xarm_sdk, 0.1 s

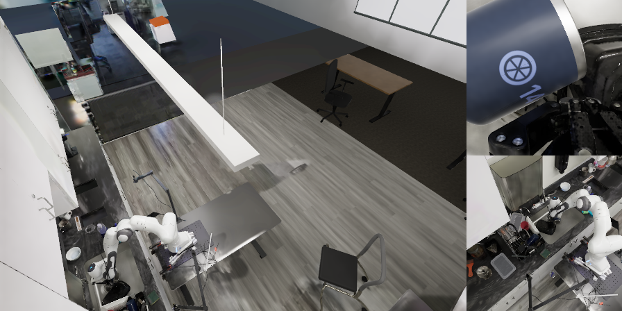R 605 -49 44, -9 16 -98, -47 86 18, 0. Camera 81 1093 2381, -38 -58 -72, -84 54 0
arm.set_servo_cartesian([605.4, -49.2, 43.9, 169.4, 0.0, -151.5])
arm.set_gripper_position(0)

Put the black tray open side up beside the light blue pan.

arm.set_servo_cartesian([598.9, -31.7, 39.2, 172.5, -0.2, -153.9])
